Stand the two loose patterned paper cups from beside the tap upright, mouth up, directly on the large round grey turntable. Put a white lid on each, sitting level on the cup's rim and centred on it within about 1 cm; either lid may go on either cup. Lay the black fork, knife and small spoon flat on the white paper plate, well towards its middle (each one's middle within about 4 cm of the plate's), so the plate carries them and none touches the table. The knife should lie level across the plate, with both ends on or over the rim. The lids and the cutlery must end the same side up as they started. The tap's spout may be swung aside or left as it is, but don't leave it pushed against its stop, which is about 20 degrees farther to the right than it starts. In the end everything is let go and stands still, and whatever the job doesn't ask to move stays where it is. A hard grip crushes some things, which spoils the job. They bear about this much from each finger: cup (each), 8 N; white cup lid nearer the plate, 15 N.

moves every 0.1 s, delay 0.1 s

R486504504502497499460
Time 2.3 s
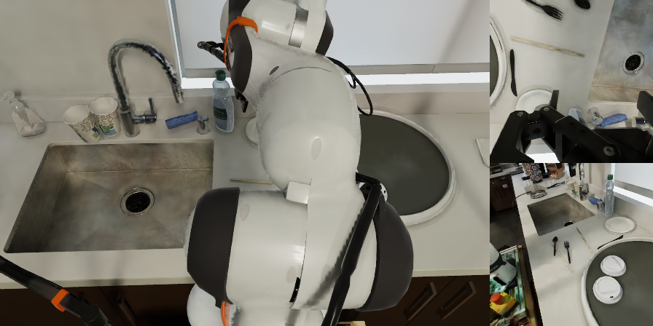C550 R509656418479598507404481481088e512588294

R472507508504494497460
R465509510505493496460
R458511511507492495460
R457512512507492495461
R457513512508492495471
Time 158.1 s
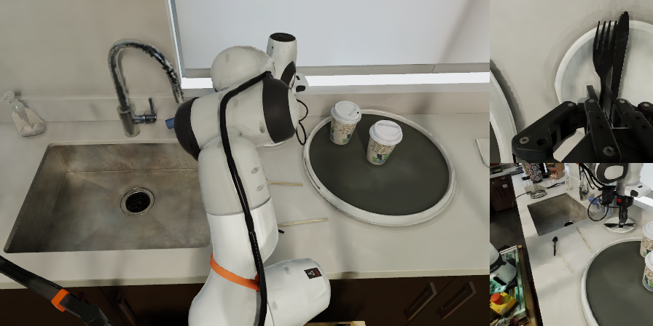C550 R526729476500600498417501556014e496616371

R500499503
R500499502
R500499502
R499494501
R499489501
R499478501
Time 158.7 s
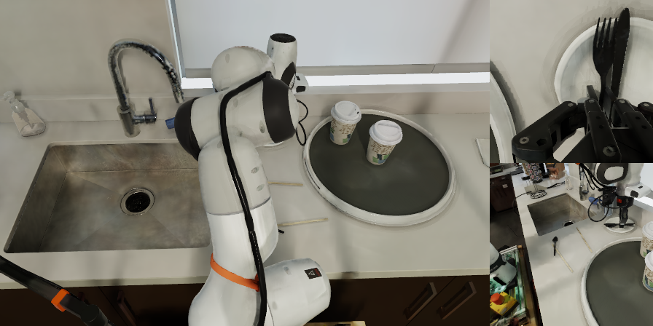C550 R526729477500600499417501556014e496616371

R499468500
R497471487500492500540
R496476474499484500540
R495485461498477500537
R493492453497472500528
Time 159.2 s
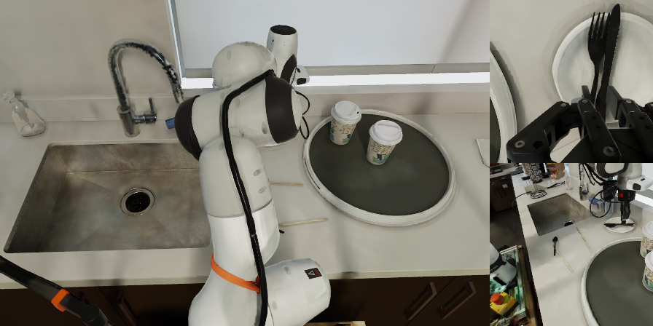C550 R526722478500600502414499551030e497613368

R491495449498470500519
R490495449499469500511
R489495447499469500500
R489494445499468501500
R488494443500468501500
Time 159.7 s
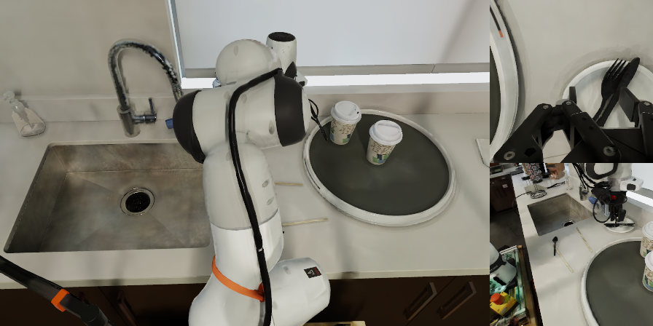C550 R524722466501600500402501520053e499605360

R488494441500468501500
R488494438500469501500
R487494435500469501500
R489495447500476501500
R488495446501478501500
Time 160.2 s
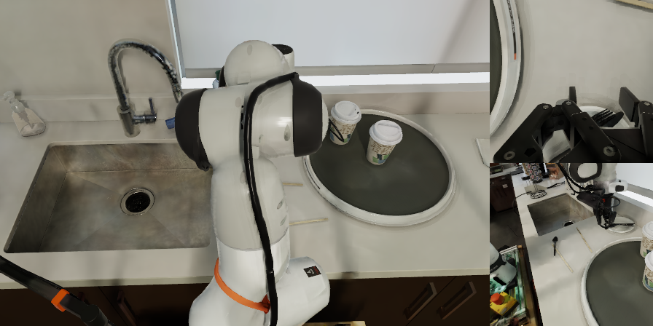C550 R521721450501600499401501486053e502597348

R488495445501478501500
R489496446500478501500
R488496443500477502500
R487496441500476502500
R488496445501478502500
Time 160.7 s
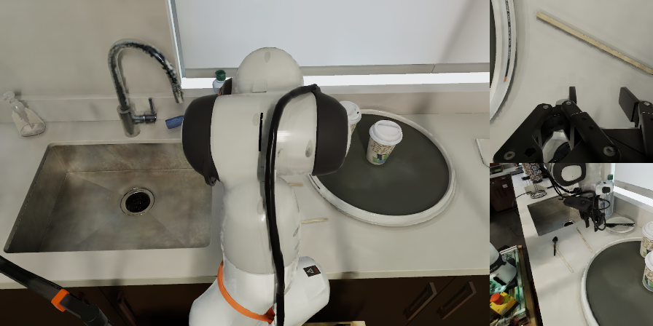C550 R519721435502600499407501464053e507592336

R487497443501476502500
R487497441501474502500
R488497450501478502500
R488497448501476502500
R488497447501474502500
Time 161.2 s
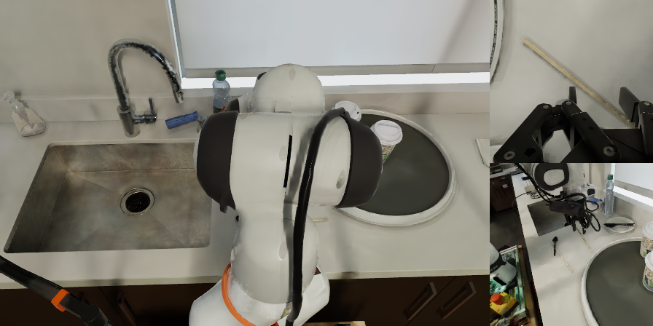C550 R516720419502600499418501442053e513588322

R491498457501479502500
R491498454501477502500
R491498452501475502500
R492499460501479502500
R491499458501479502500
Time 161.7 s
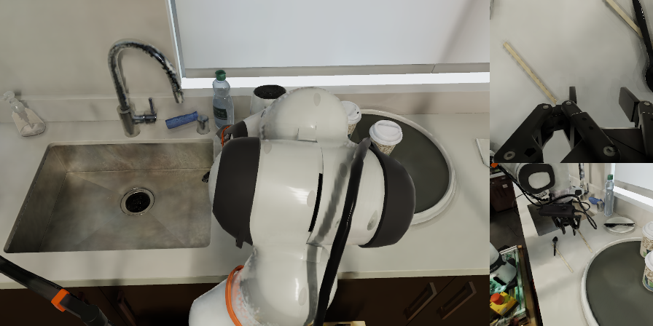C550 R514720407502600499435500424053e518588309

R492499459500479502500
R493499460500479501500
R494499466500484501500
R494499469499485501500
R495499471499486501500
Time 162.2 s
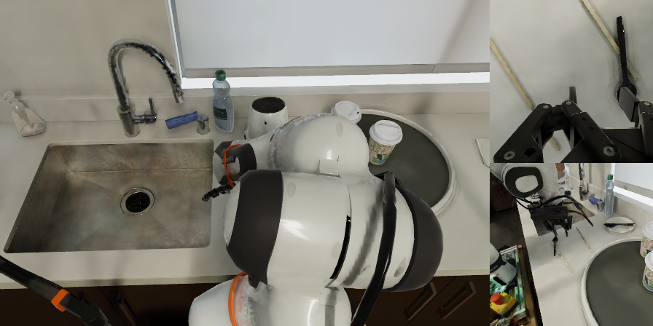C550 R512719398501600501450501413053e522589299

R496500472499486501500
R496500474499488501500
R497501474499488501500
R497501475499489500500
R497501476499489500500
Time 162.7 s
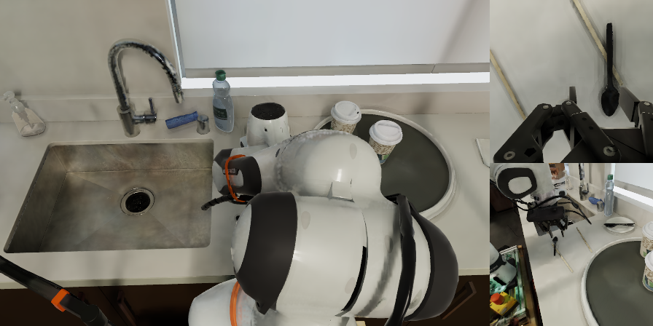C550 R511719393500600501459501409053e524591292

R496501477499490500500
R497501480499491500500
R498501483498493500500
R499502485498494500500
R499502487498495500500
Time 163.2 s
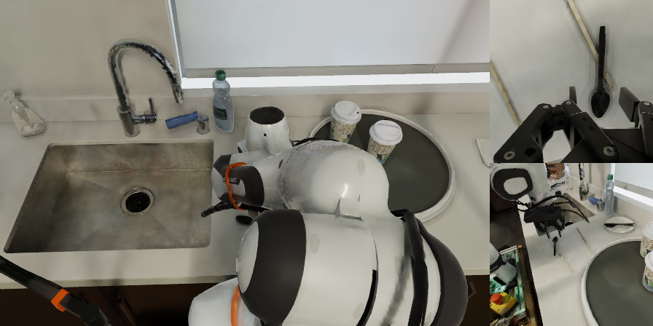C550 R511719390500600501464501407053e525592288

R499503488498495500500
R499503488498495500500e509505490
R499502489499496501500e508505491
R498501493500497501500
R497500496
